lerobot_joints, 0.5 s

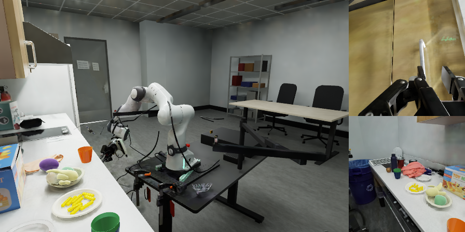R joints -96 59 12 -96 53 97 -50, 274 -460 105, 84 50 -21, 29 -8 95, 31. Camera 869 803 707, -71 -67 -22, -69 73 0
{"j1.pos": -95.8, "j2.pos": 59.1, "j3.pos": 11.9, "j4.pos": -96.1, "j5.pos": 52.8, "j6.pos": 96.8, "j7.pos": -50.5, "grip.pos": 35}

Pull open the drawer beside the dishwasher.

{"j1.pos": -92.6, "j2.pos": 58.4, "j3.pos": 13.2, "j4.pos": -100.8, "j5.pos": 56.1, "j6.pos": 103.4, "j7.pos": -52.6, "grip.pos": 35}
